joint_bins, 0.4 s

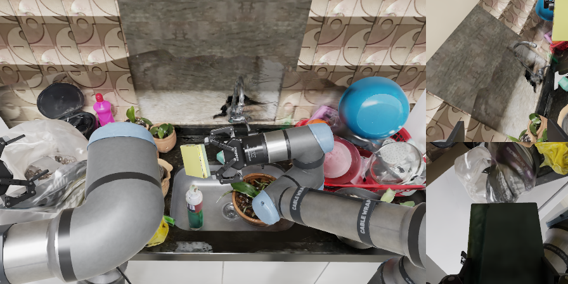R joints -49 -91 -127 19 141 115, 333 83 389, -6 98 -21, -64 -20 -74, 73. L joints 14 -71 -104 -175 50 228, 280 440 472, 81 -58 -13, -42 -41 -81, 87. Camera -155 46 957, 70 0 -72, 1 -100 0

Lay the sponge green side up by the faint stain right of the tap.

128 128 128 128 128 128 96 127 128 128 128 128 129 255
